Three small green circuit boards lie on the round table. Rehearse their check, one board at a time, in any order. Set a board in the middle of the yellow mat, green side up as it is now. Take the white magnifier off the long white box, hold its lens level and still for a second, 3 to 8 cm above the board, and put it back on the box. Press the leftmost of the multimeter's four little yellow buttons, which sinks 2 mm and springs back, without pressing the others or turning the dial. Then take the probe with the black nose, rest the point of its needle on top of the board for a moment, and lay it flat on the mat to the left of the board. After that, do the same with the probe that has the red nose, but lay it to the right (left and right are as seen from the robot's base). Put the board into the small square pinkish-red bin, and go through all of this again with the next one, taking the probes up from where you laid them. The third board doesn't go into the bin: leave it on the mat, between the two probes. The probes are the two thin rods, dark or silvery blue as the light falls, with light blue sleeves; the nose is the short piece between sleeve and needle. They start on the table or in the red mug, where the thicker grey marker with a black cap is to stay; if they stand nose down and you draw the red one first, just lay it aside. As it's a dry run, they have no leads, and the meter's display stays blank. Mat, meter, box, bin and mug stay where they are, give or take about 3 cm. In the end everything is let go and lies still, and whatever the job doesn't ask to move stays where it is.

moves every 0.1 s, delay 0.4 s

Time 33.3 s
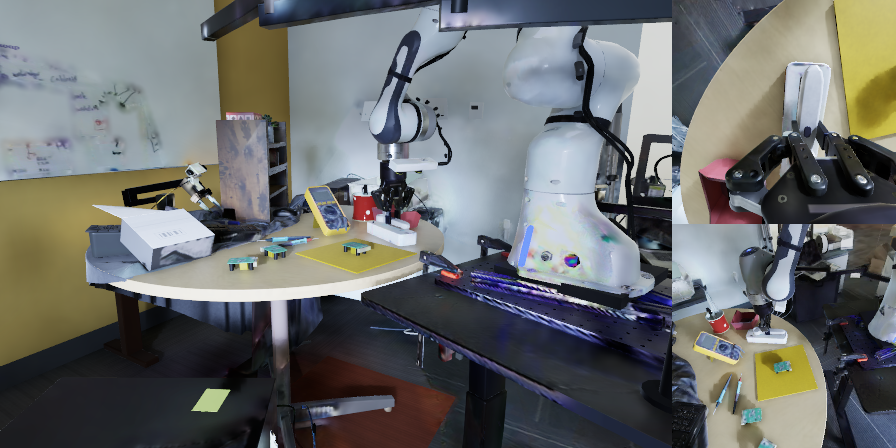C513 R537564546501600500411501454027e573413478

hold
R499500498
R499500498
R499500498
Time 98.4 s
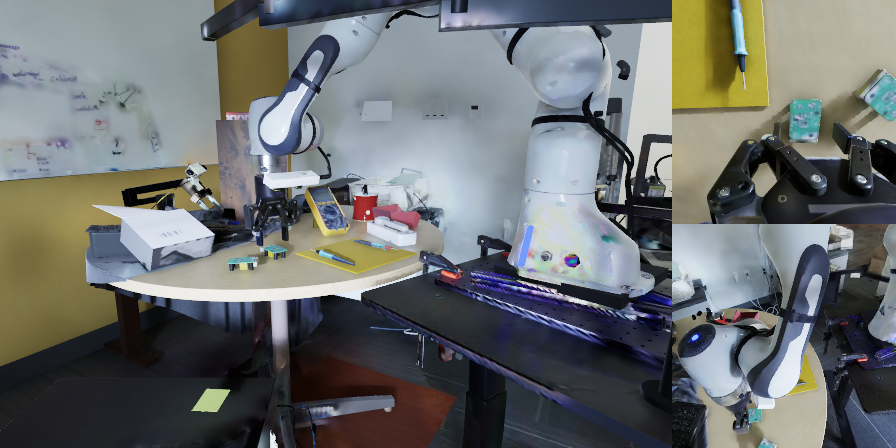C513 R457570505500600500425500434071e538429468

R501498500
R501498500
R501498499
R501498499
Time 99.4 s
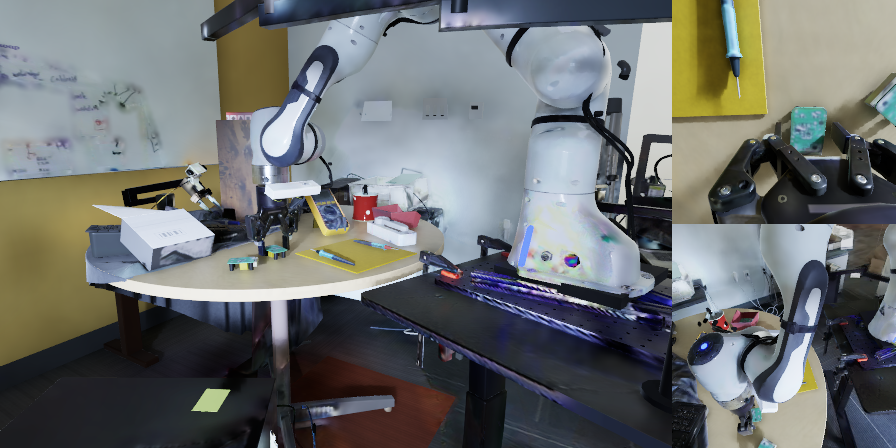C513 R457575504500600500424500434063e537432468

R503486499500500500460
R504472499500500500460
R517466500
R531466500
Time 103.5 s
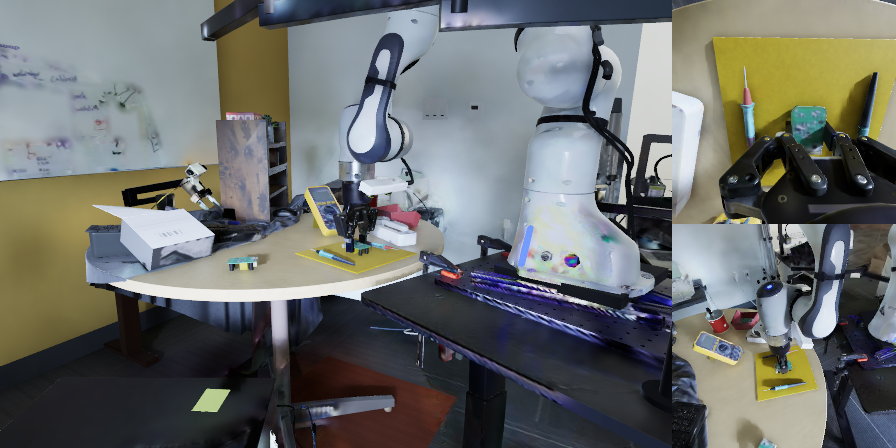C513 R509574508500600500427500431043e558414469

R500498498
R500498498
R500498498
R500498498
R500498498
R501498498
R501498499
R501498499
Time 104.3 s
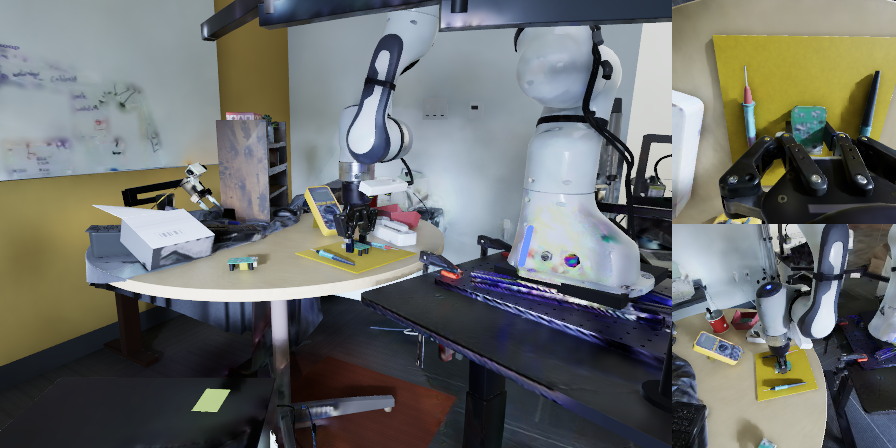C513 R509574508500600500427500432043e558414470

R502498499
R502499499
R502499499
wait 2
R500500500500500500519
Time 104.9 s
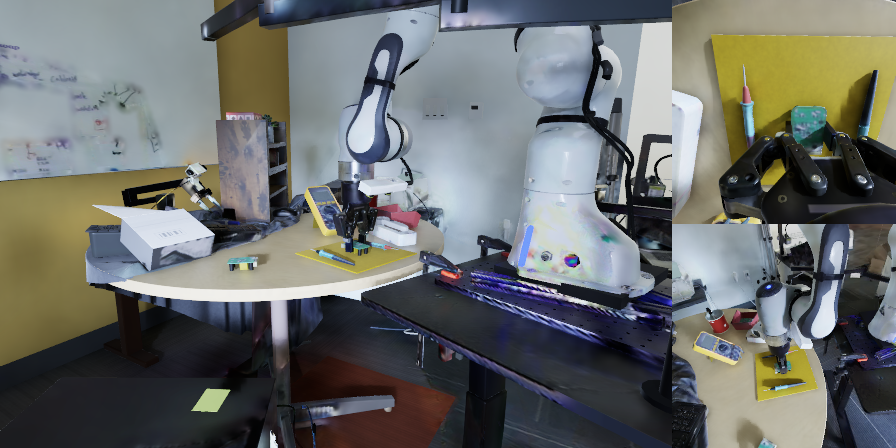C513 R509574508499600500427500432043e558414470

R499500500500500500519
R499500500500500500519
R499500500500500500512
R500486501
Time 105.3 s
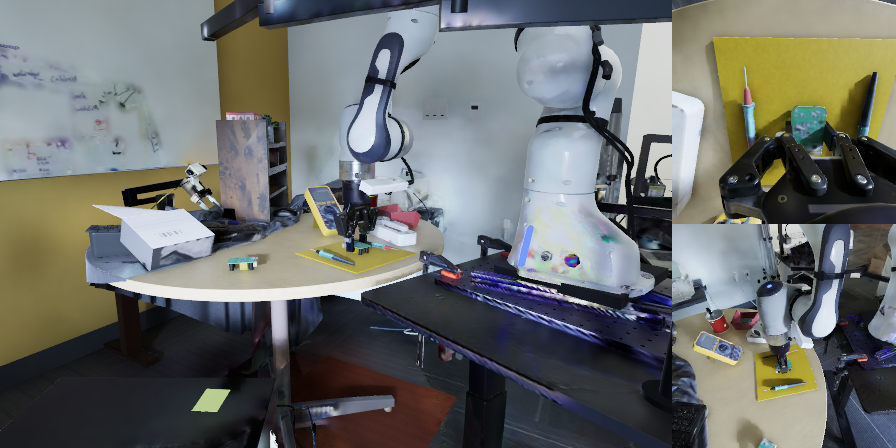C513 R509573508500600500427500432043e558414469

R501472502500501499500
R507462508500503499493
R513457514499505499493
R521461521499506499495
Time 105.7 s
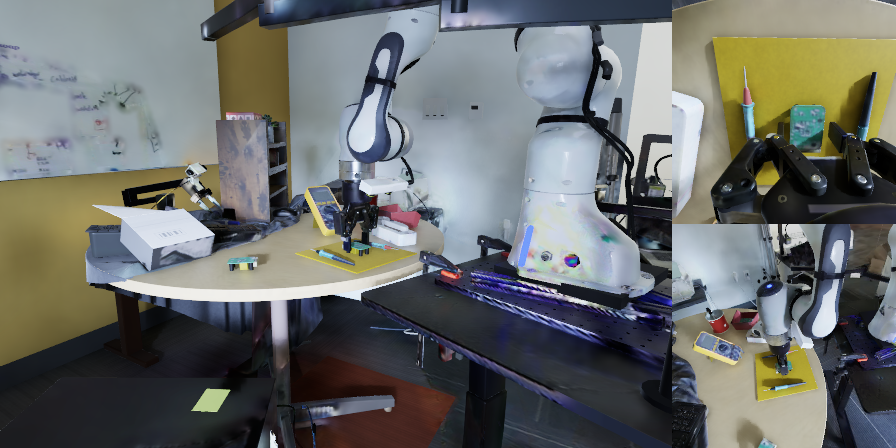C513 R509573508499600500427500432062e559413469

R526467526499506499500
R529475529499506498500
R529480531499506498500
R528485532499506498500
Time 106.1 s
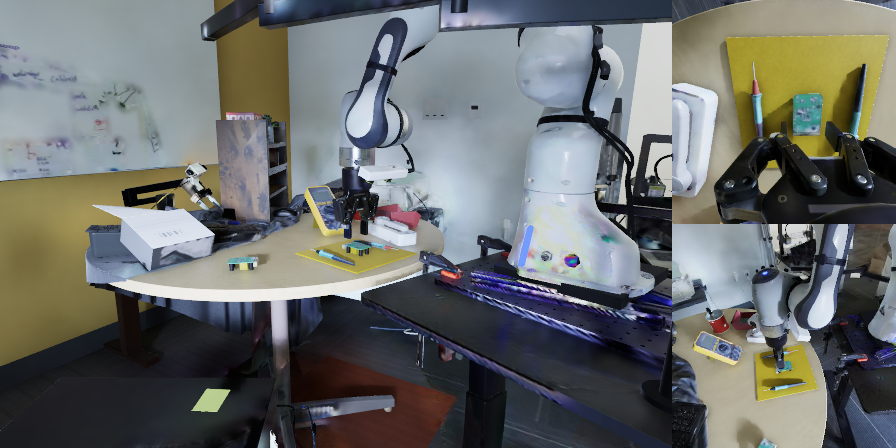C513 R509564511499600501425499434055e564409466

R527487535499507499500
R526490538499507499500
R526491539499507499500
R526494540499506498500
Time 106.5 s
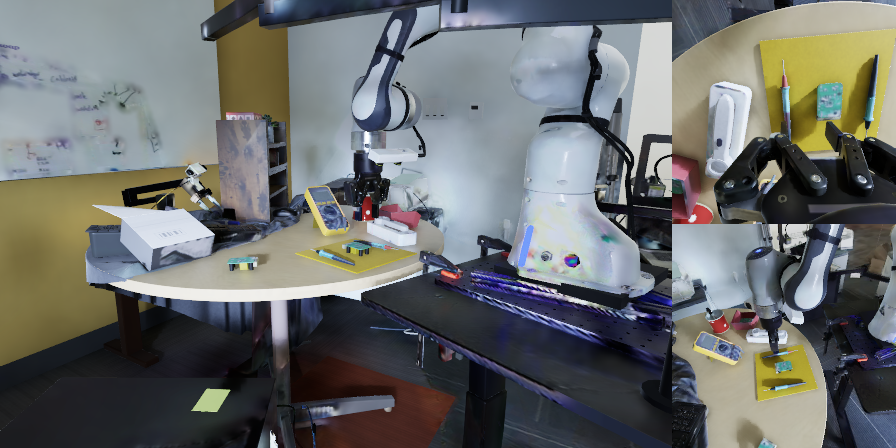C513 R517556520499600501421499439055e571405463

R526496540498506498500
R517499529498504498500
R515504528498504499500
R512508525498504499500
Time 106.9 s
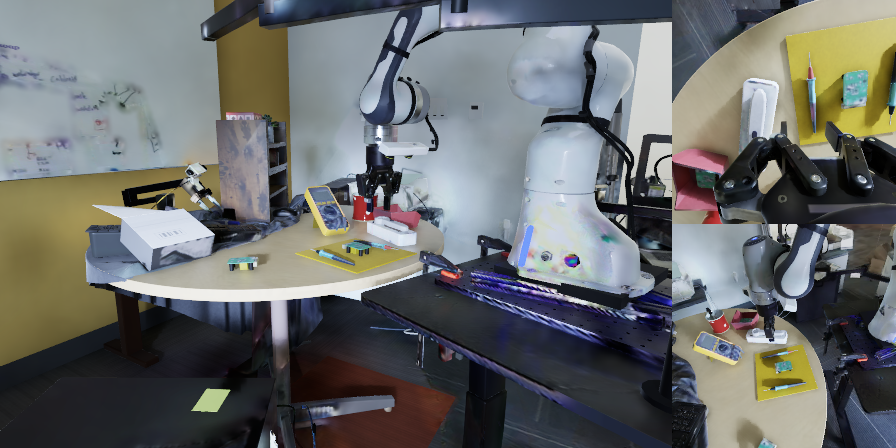C513 R526552531498600501416499445055e574404464

R512511525498504498500
R510511522498503498500
R507514518498502498500
R504516514
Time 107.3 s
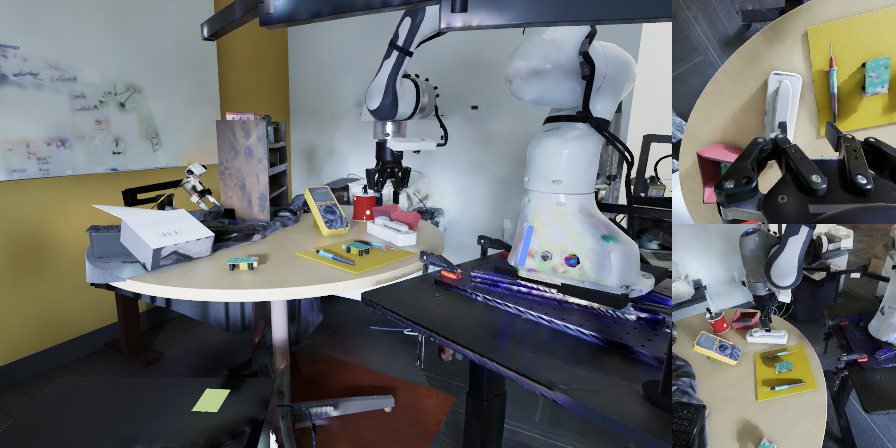C513 R532550539498600501414499449055e576404466

R502518512
R501518511499501499500
R501517512
R501517512
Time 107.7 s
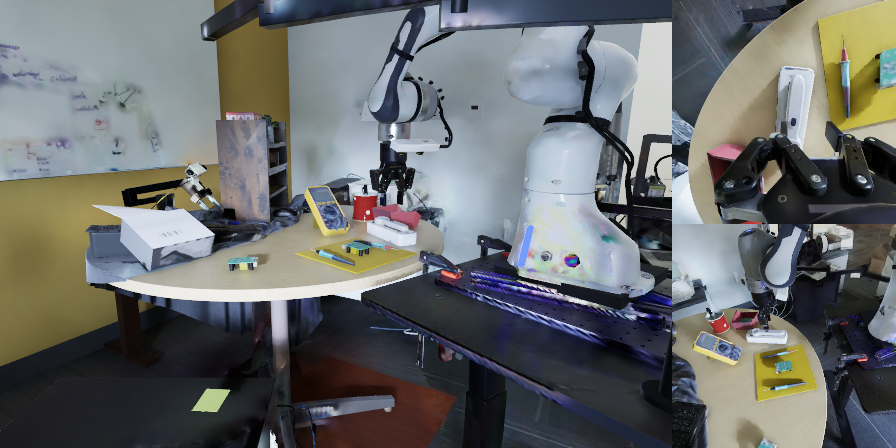C513 R536552543498600501412499452055e576406469

R502516513500501499500
R501515513
R500512512
R499510512
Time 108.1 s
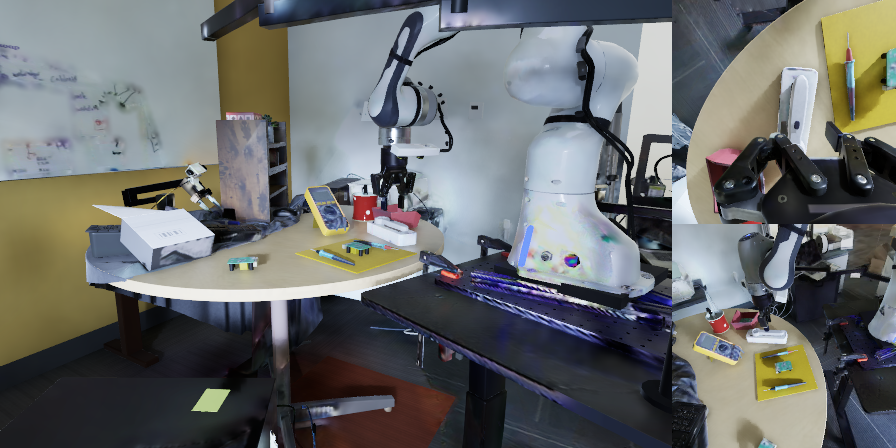C513 R536555544499600500412499453055e575407471

R499508511
R499508510
R499508510
R500508509
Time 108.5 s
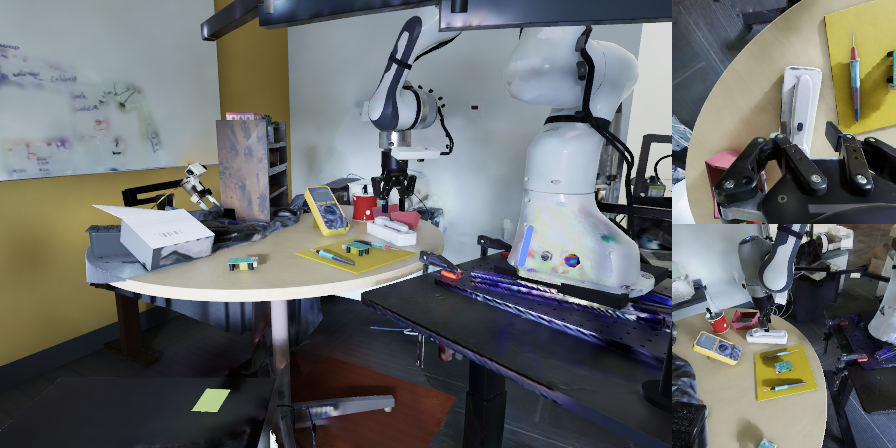C513 R537557545499600499412499453055e575408473

R499507508
R499506506
R498503503
hold
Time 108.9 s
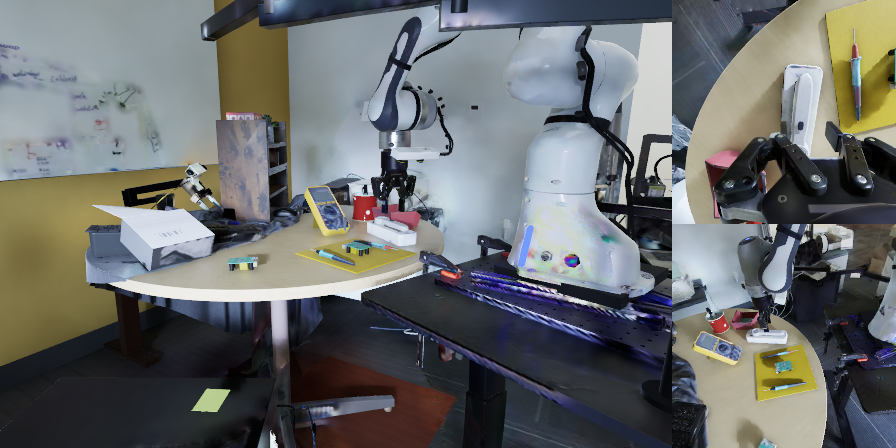C513 R537557546499600499412499453055e575409473

hold
R500498499
R501498498
R502498499
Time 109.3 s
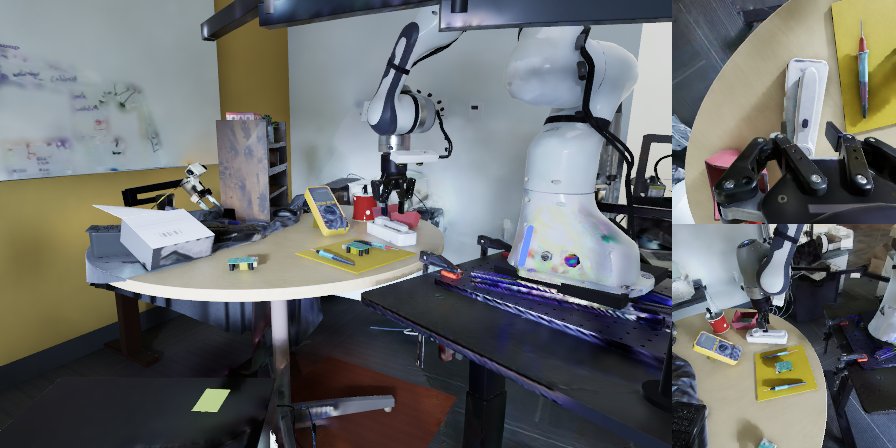C513 R537559548500600500411500454055e574410475

R502498498
R501498498
R501498498
R501498498
R501498498
R501498498
R501498498
R501499498
R501499498
R501499498
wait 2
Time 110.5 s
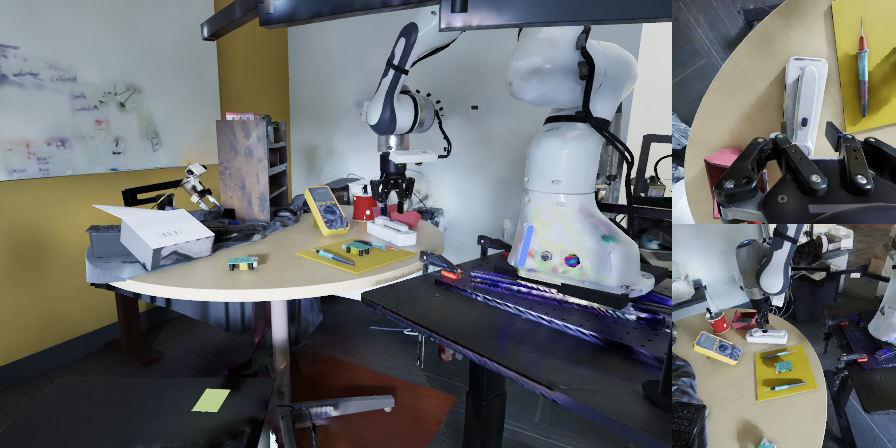C513 R537559548500600500412500453055e573410475

hold
hold
hold
R499508500
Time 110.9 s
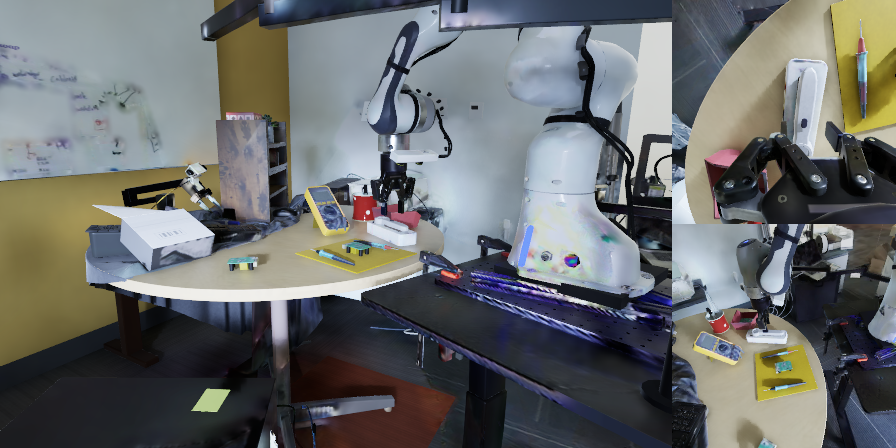C513 R537559547500600500412500453055e573410475

R498516501
R498521501
R497524502
R497523503
R496521504
R496515505
R495511506
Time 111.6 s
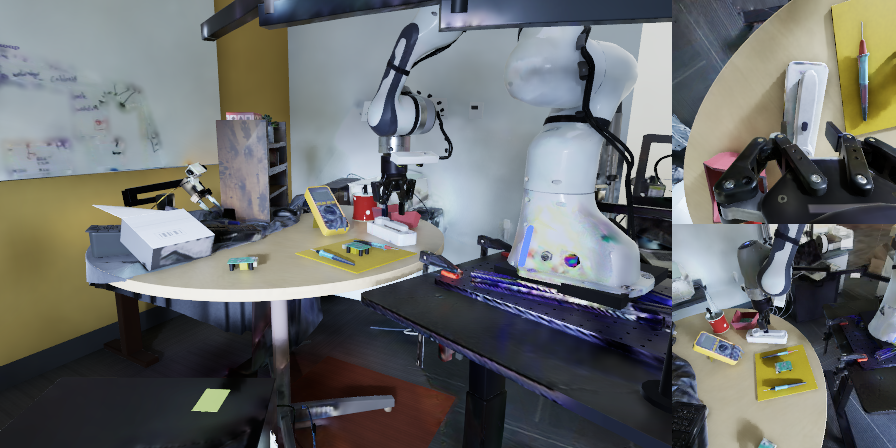C513 R537560547500600500412500453055e573411475

R495508506
R495506506
R495506506
R495506506
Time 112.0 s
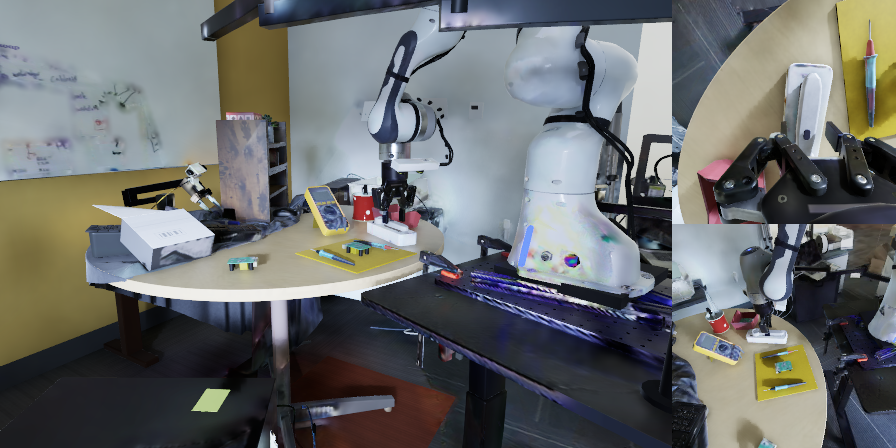C513 R538564546500600499412500453055e572413478

R495506506
R496506504
R497504502500499500460
R498502501500500500460
R499500500500500500460
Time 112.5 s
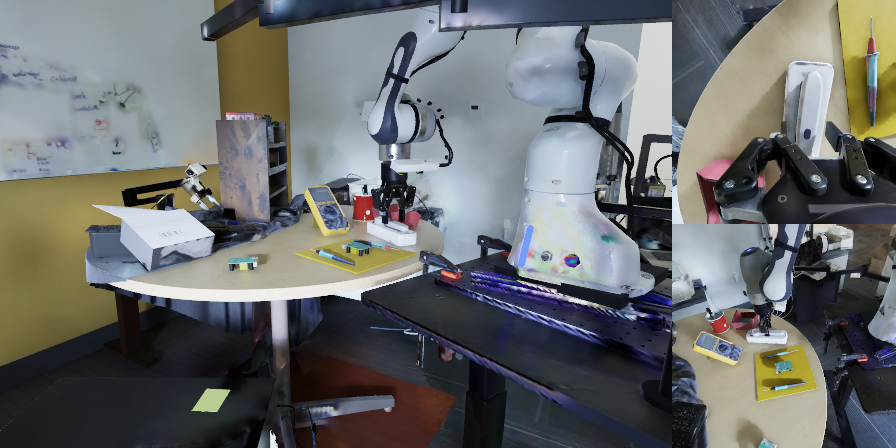C513 R537565547500600500412500453055e571413478

R500498500500500500460
R500498499500500500469
R501498499500500500473
R500484497500500500473
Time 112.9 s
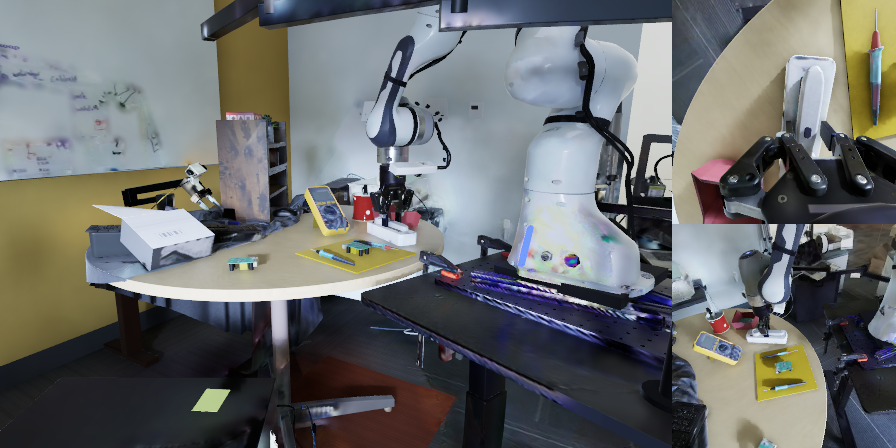C513 R536567548500600500412500453037e571414480

R500470496500500500473
R495463484
R492460471
R490466457
R489472448
